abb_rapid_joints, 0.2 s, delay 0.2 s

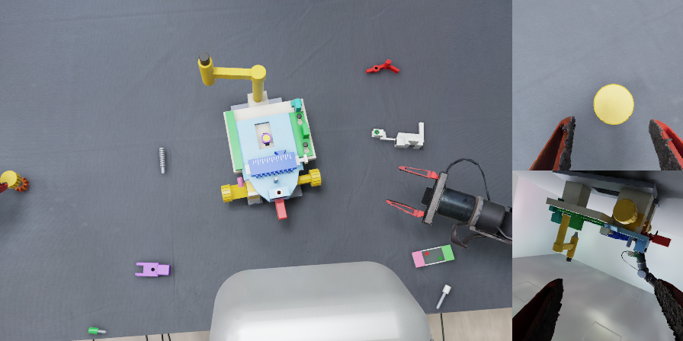R joints -4 102 -62 119 -24 4, 345 -266 145, 47 86 -20, -87 40 -30, 63. L joints -20 105 -104 -22 42 42, 452 587 104, 44 -25 -86, -50 -86 0, 55. Camera 169 47 1035, 26 -3 -97, -10 -99 0
T_ROB_R: MoveAbsJ [-4.0,102.1,-62.4,119.3,-24.5,4.3], vmax, fine, tool0;
T_ROB_R: g_MoveTo 63.1;
T_ROB_L: MoveAbsJ [-19.7,104.5,-104.3,-21.8,42.0,41.8], vmax, fine, tool0;
T_ROB_L: g_MoveTo 54.7;

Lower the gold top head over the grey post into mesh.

T_ROB_R: g_MoveTo 63.4;
T_ROB_L: MoveAbsJ [-17.9,104.7,-101.4,-15.6,37.7,30.8], vmax, fine, tool0;
T_ROB_L: g_MoveTo 61.7;
